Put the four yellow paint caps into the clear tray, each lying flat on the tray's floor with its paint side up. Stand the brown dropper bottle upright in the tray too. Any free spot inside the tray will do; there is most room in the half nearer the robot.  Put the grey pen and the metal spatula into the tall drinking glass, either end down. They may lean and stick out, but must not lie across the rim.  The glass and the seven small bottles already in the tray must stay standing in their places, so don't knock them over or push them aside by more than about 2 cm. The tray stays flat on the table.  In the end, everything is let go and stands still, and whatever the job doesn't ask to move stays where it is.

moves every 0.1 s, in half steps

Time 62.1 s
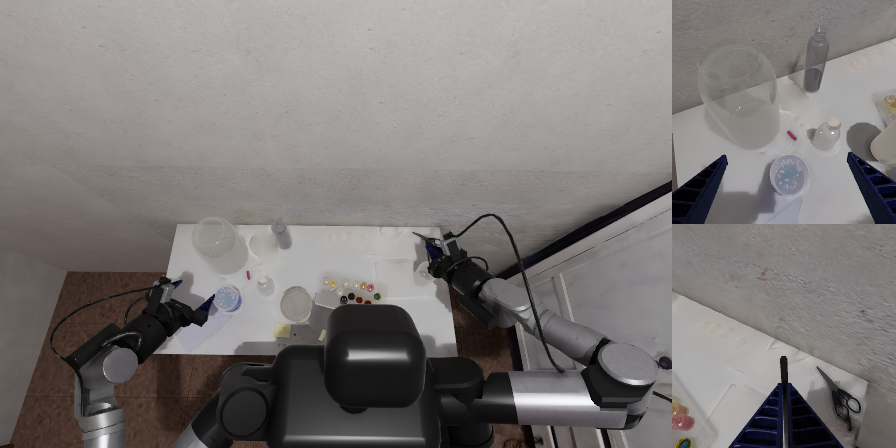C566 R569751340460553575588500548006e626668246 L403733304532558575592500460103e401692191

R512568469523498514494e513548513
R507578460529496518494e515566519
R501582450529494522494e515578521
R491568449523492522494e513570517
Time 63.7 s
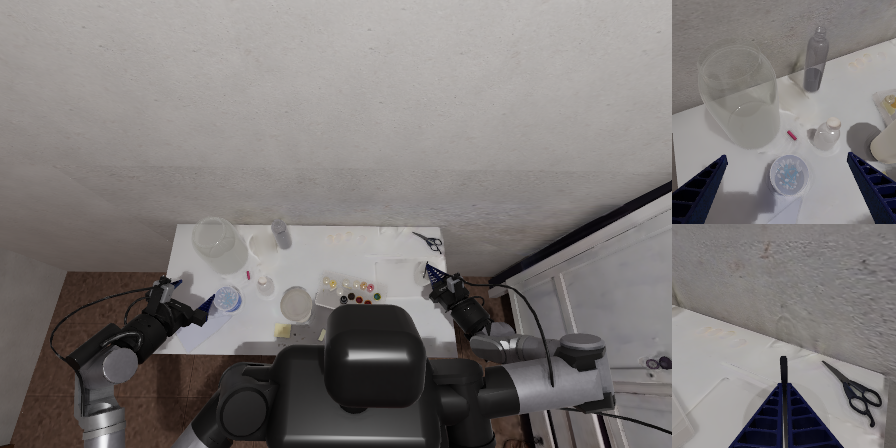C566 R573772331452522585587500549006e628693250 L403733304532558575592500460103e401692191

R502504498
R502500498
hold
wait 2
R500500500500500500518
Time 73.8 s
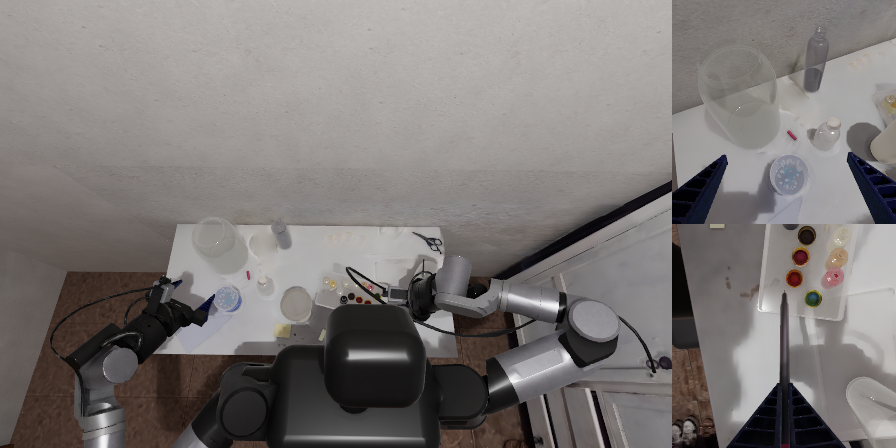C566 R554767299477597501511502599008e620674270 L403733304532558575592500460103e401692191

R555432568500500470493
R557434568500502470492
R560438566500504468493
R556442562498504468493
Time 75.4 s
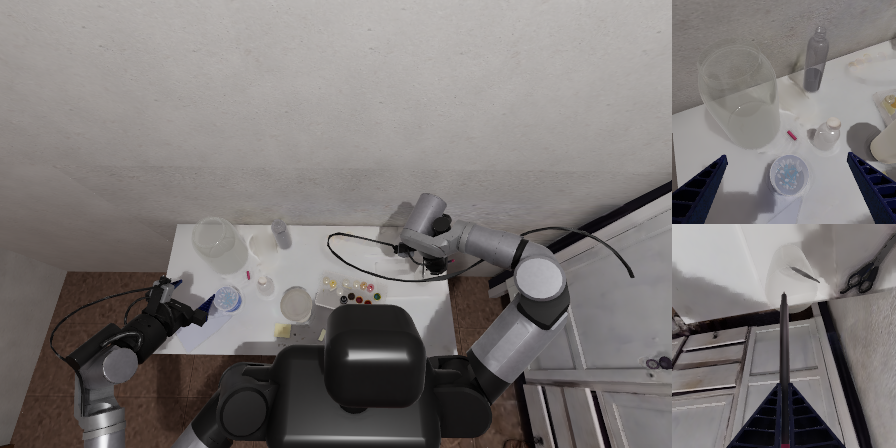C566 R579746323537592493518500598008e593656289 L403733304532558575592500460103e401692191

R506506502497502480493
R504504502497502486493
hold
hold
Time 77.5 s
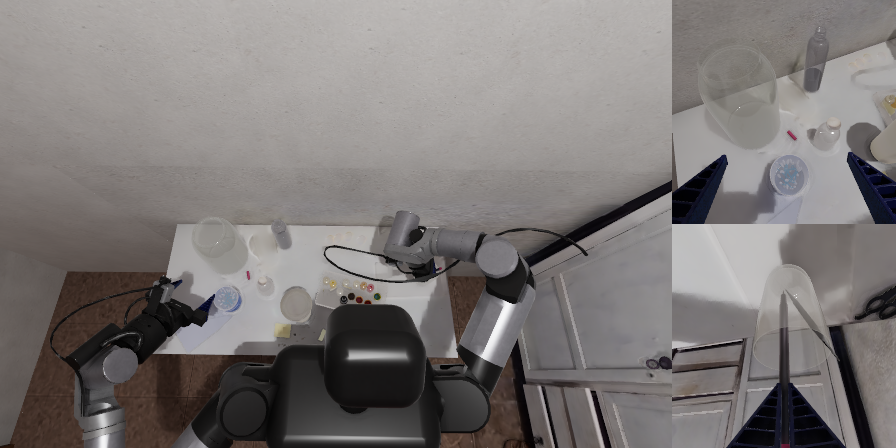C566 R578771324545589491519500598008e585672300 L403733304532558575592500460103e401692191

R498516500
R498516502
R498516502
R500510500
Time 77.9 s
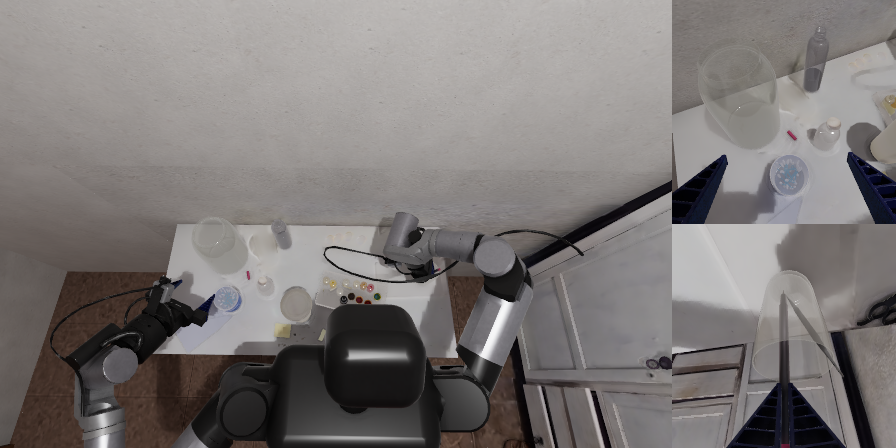C566 R578773324544589491519500598008e585674301 L403733304532558575592500460103e401692191

R500506500
hold
hold
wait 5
R500500500502500498518
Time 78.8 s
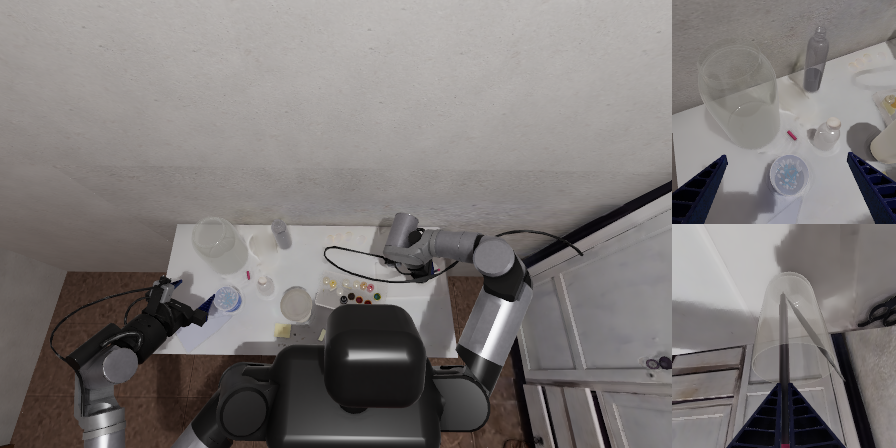C566 R578774324544589491519500598009e585674301 L403733304532558575592500460103e401692191

R500500500502500498518
R498500500500498500513
R500498500
hold
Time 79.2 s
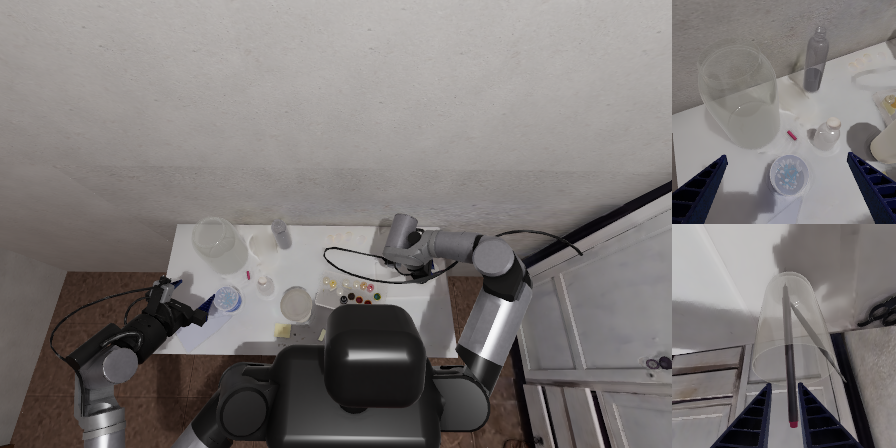C566 R578774324545589492519500598024e585674301 L403733304532558575592500460103e401692191

hold
hold
R492482503
R484464503
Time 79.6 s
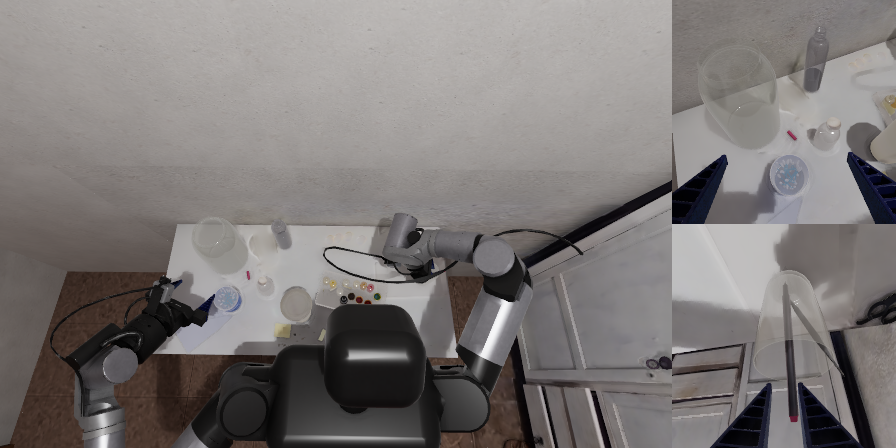C566 R577772324545589492519500598024e585673301 L403733304532558575592500460103e401692191

R473454480500498502500
R469456454500496504500
R481470457
R494484472
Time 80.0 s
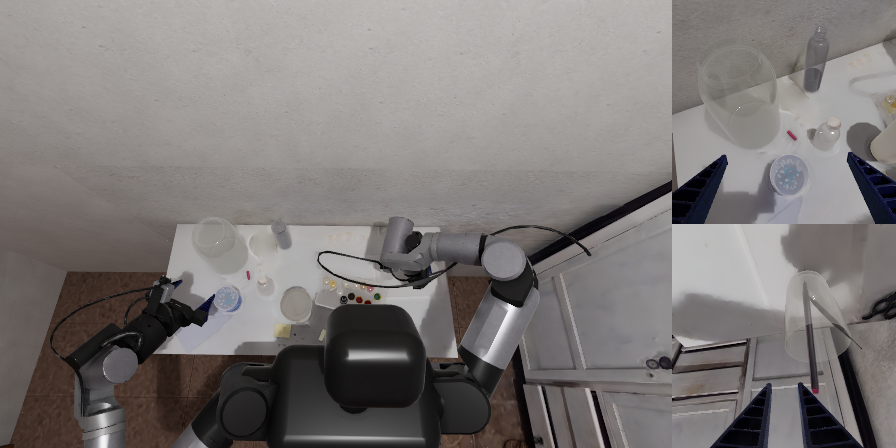C566 R573765318543590493518500598024e586668299 L403733304532558575592500460103e401692191

R501492480500502498500
R499492484
R501494486
R501494486
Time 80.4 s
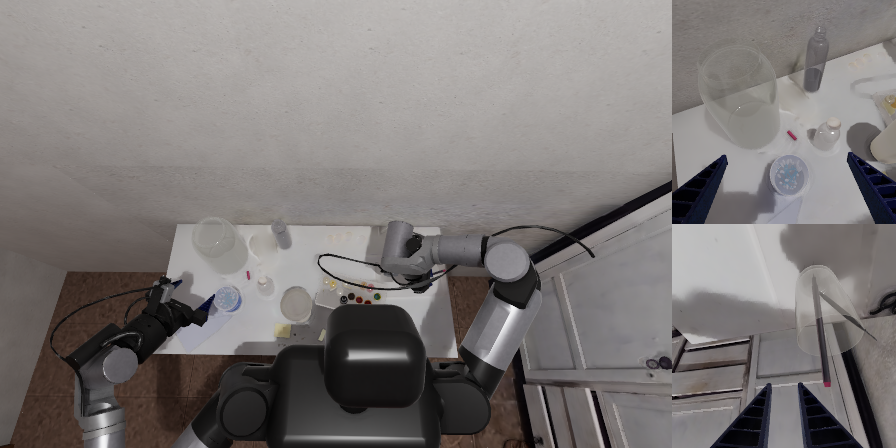C566 R573764315544590492519499598024e587667298 L403733304532558575592500460103e401692191

R501494486498502498500
R499494488
R498496494
hold
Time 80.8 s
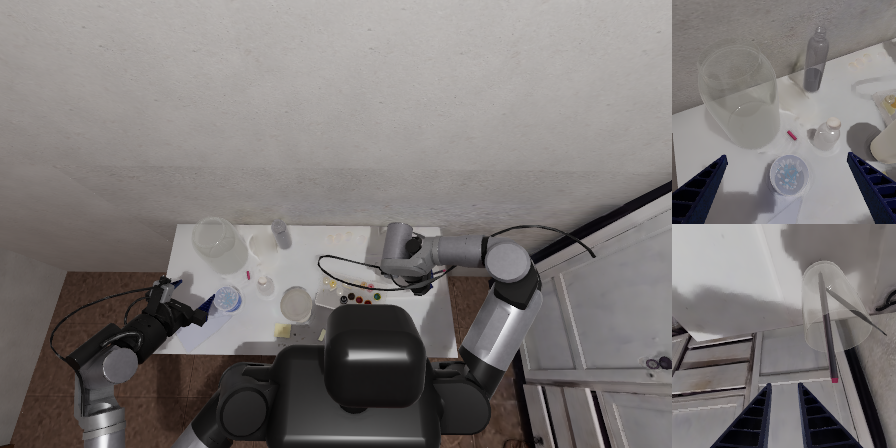C566 R573763313545589491519500598024e587667298 L403733304532558575592500460103e401692191

hold
hold
hold
hold
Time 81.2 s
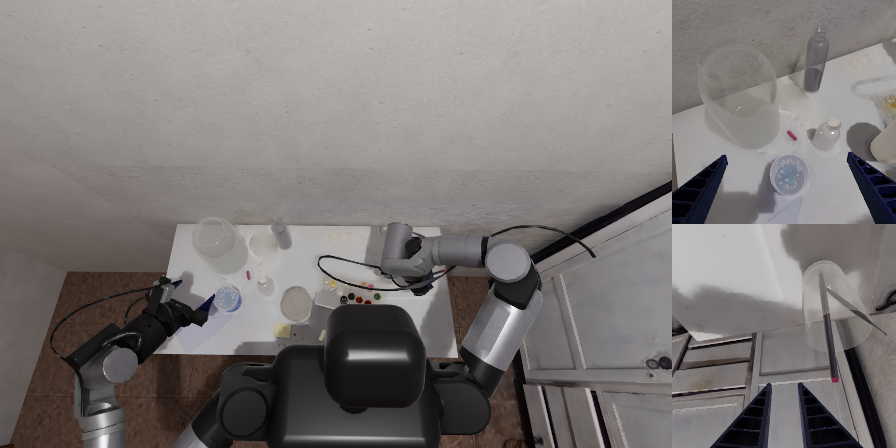C566 R573763313545589491519500598024e587666298 L403733304532558575592500460103e401692191

hold
hold
hold
hold
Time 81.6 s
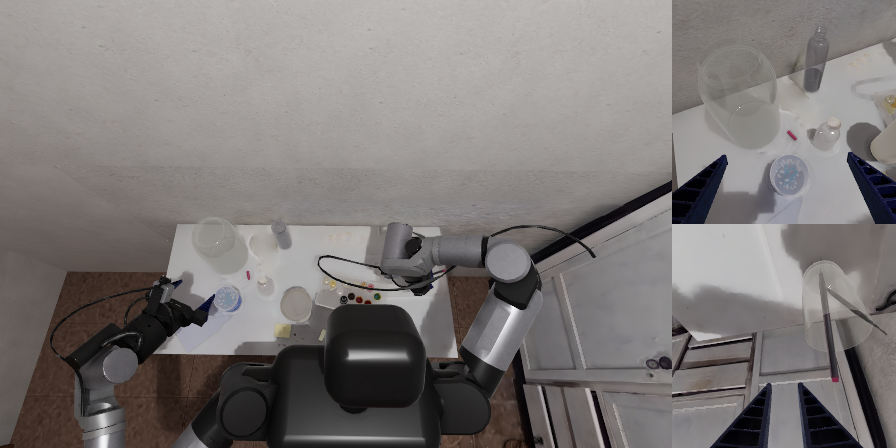C566 R573763313545589491519500598024e587666298 L403733304532558575592500460103e401692191

hold
hold
hold
hold
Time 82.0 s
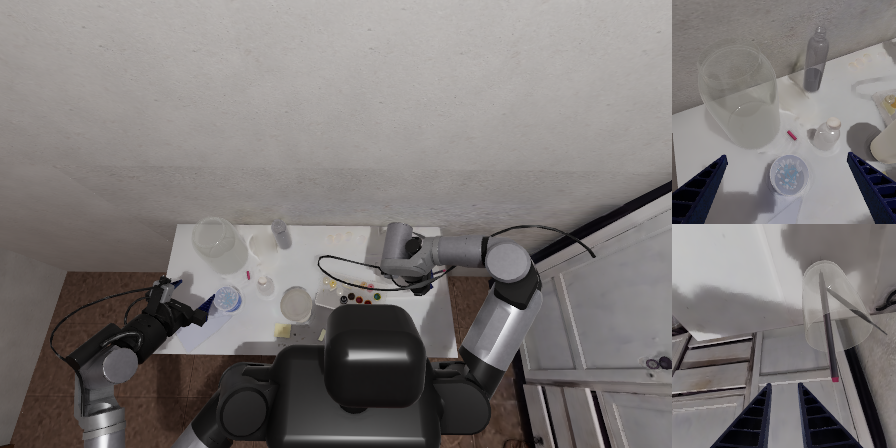C566 R573763313545589491519500598024e587666298 L403733304532558575592500460103e401692191

done
